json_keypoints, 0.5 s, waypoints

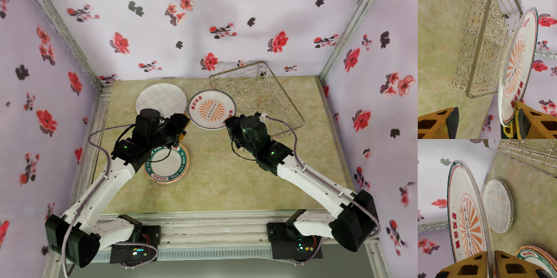R 344 -62 253, 79 43 -43, -33 -29 -90, 4. L 321 89 268, 60 -60 -52, 36 -38 85, 49. Camera -109 6 982, 47 0 -88, -2 -100 -2
{"right": {"points": [249.1, -113.6, 305.1, 348.0, -58.4, 263.8, 340.2, -65.3, 242.5]}, "left": {"points": [248.1, 161.3, 330.3, 333.1, 75.8, 297.4, 308.2, 102.0, 238.2]}}

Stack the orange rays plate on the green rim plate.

{"right": {"points": [249.4, -113.2, 306.1, 347.3, -58.6, 262.1, 340.6, -64.6, 244.2]}, "left": {"points": [269.5, 145.8, 322.3, 351.4, 55.5, 294.5, 329.0, 81.5, 233.1]}}
